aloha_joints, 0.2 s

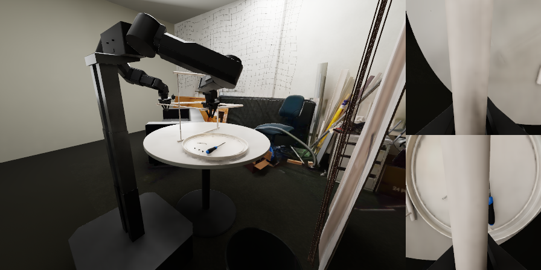R joints -56 47 84 -110 -82 -63 62, 384 -235 215, 10 1 -100, -1 -100 -1, 20. L joints 61 -48 -91 111 93 64 -53, 377 236 208, 9 0 -100, 1 -100 0, 23. Camera -384 -854 409, 71 63 -31, 67 -75 0
[1.072, -0.842, -1.595, 1.942, 1.624, 1.117, -0.920, 0.23, -0.985, 0.821, 1.467, -1.926, -1.435, -1.093, 1.083, 0.20]

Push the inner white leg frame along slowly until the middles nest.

[1.060, -0.829, -1.643, 1.932, 1.616, 1.149, -0.946, 0.24, -0.931, 0.823, 1.488, -1.893, -1.441, -1.065, 1.057, 0.19]
